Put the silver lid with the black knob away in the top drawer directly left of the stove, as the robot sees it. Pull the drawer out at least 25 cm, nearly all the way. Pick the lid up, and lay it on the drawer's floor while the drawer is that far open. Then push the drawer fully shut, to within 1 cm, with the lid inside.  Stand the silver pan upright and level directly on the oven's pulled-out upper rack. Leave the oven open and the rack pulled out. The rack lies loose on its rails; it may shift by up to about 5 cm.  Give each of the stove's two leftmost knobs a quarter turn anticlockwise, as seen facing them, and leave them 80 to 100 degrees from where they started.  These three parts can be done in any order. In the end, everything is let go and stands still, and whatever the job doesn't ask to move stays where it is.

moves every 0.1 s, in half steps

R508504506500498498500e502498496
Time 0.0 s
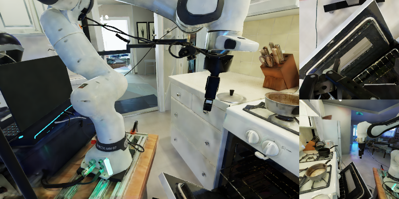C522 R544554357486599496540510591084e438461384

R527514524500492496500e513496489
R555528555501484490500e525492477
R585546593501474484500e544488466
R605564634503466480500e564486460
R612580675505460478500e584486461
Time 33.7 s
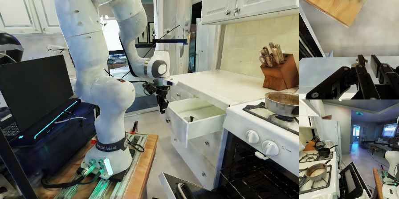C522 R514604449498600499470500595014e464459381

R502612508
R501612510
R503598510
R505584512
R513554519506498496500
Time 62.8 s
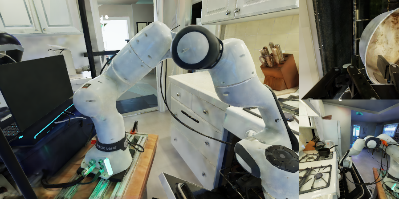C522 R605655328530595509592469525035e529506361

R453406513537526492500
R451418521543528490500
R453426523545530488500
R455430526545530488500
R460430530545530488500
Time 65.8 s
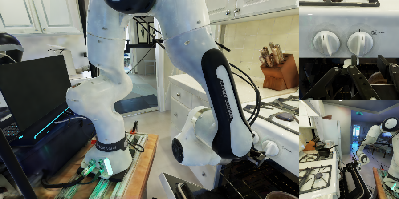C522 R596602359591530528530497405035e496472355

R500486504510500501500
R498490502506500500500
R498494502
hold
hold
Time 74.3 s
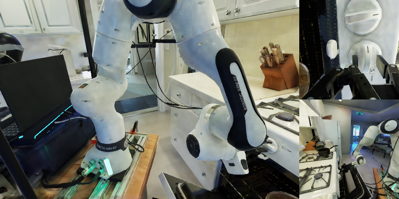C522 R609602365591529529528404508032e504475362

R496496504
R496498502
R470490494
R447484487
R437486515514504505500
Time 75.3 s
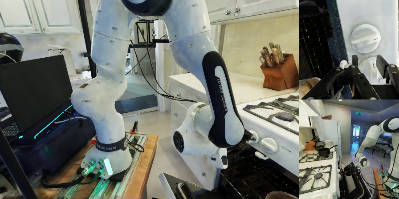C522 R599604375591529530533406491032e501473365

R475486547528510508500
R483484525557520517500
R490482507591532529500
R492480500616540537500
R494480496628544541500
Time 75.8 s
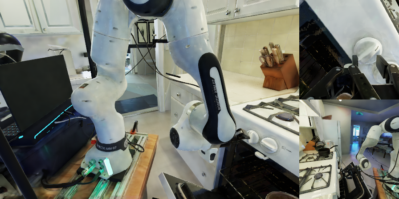C522 R597604381591529530541426446032e501472366

R492482494632546543500
R492482492636546544500
R504488496596534533500
R516492501557520521500
R520496503527510512500
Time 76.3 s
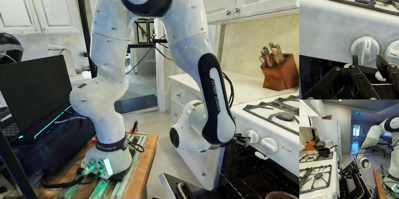C522 R598603381591527530536480409032e501472364

R524498503516506507500
R526504503510506507500
R526510501508506508500
R522514501506504508500
R518514501506504508500
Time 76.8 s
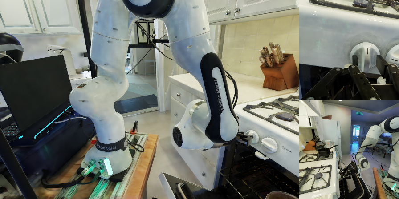C522 R601602382592526530535483408032e501473364

R514512501506504508500
R512512501506504508500
R510510501506504508500
R508510500506504508468
R508508500504504508468
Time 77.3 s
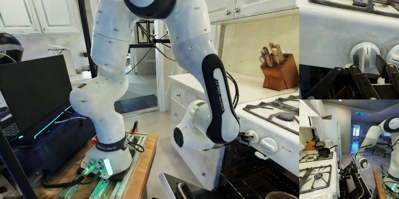C522 R602603382592526530535484408030e502473364

R508508500504504508471
R508506500504502506480e501502490
R504504502504502504489e501502488
R504504502502500502490
R504504502502500502490
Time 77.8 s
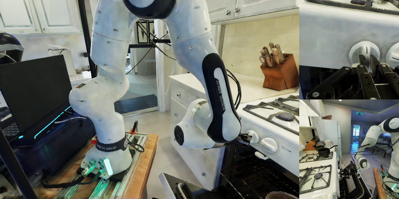C522 R602603381591528529534486407011e502473363

R504504502
R504504502
R504504502
R504504502
R504502502484494495490
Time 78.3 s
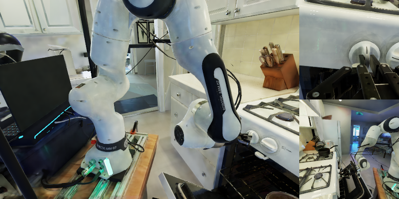C522 R602603381591529529534486407011e502473363

R504502502470490490490
R504502502455486485490
R504502502447482483490
R504502502445482483490
R504502502443482483490
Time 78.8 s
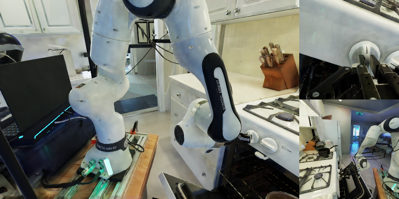C522 R602603382591529529538462416011e502473363

R504502502441482483490
R504502502441482483490
R504502502441482481490
R504502502441482481490
R504502502441482481490
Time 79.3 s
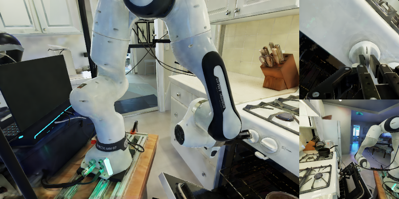C522 R602603382591529529541433438011e502473365

R504502502441482481490
R504502502441482481490
R504502502441482481490
R504502502441482481490
R504502502441482481490
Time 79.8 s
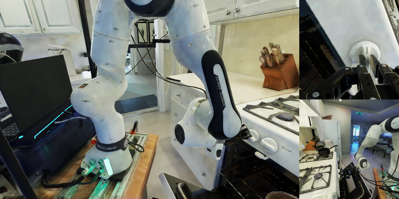C522 R602602382591529530538413468011e501473366

R504502502441482481490
R504502502441482481490
R504502502441484479490
R504502502441484479490
R504502502441482479490
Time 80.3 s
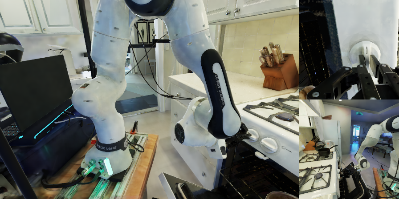C522 R602602383591530529530405502011e501472368

R504502502441482479490
R504502500457488484490
R504502500473492488490
R506502500482496491490
R506502500488498493490
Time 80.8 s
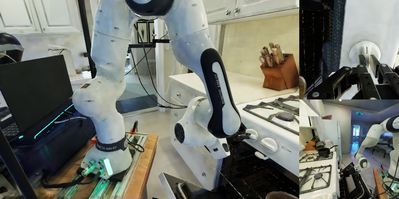C522 R602602383591530530524405521011e501472369

R506502500490498493490
R506502500492498494490
R506502500492498494490
R506502500492498494490
R506502500492498494490
R506502500492498494490
R506502500492498494490
R506502500492498494490
R506502500492498494490
R506502500492498494519
R506502500492498494519
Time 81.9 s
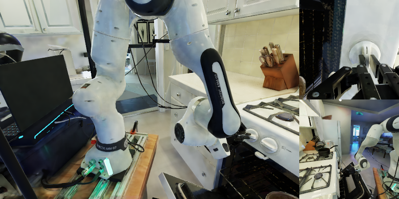C522 R602602383591530530524405522015e501472369

R506502500492498494519
R502502496492500496511
R498498494494500496500
R496494494496500496500
R496492496
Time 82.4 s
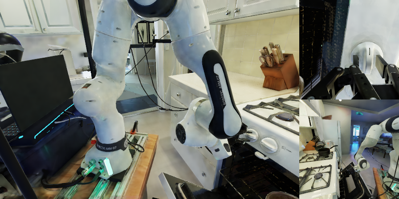C522 R603603383591530529523406525030e503473369

R494494498
R494496500
R492498502
R494498502
R494498502
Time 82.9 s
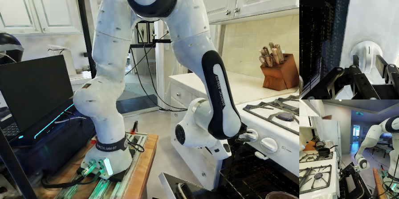C522 R603603383591529529522406525030e502473369

R470484492500500500531
R449472485500500500531
R433462478500500500529
R443460483500500498520
R433434478500498498535
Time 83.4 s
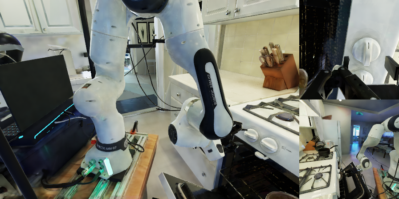C522 R596601381591530528523406525060e498470369

R421414476500498498526
R435422480500498498523
R453438483502500500516
R470462492504498502508
R484480497
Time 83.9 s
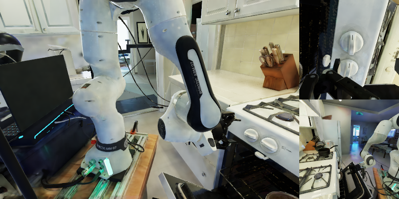C522 R588592378592527528520405526084e486464370

R490492495504498506500
R494496494502498506500
R496494494
R498494496
R500494500
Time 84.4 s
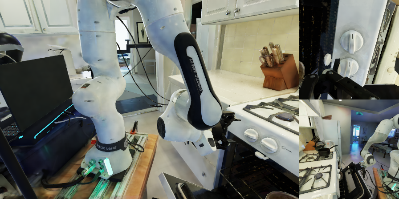C522 R587591377591529529522406525084e484463370

R500498504
R500500504
R500502504
hold
hold
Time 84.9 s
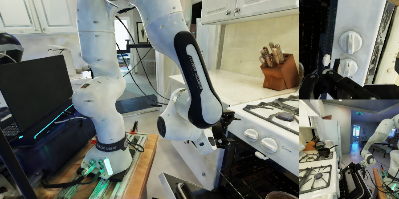C522 R587591378591529529522406526084e483463371

hold
hold
hold
hold
hold
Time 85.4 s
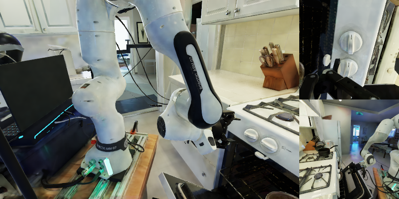C522 R586591378591529529522406526084e483463371

hold
hold
hold
hold
hold
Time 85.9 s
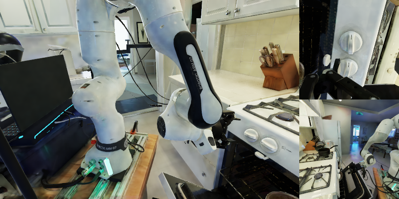C522 R586591378591529529522406526084e483463371

done
